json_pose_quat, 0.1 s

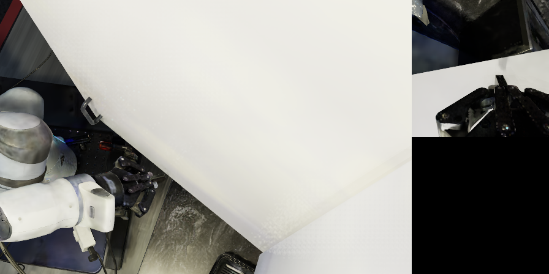R 396 -97 509, 64 41 -65, -55 84 -1, 0. Camera 519 -290 1517, -4 28 -96, 99 13 0
{"arm": {"position": [0.396, -0.097, 0.509], "rotation": [0.405, -0.261, 0.869, 0.117], "gripper": 0.000}}

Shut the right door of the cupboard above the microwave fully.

{"arm": {"position": [0.420, -0.066, 0.508], "rotation": [0.400, -0.230, 0.881, 0.104]}}
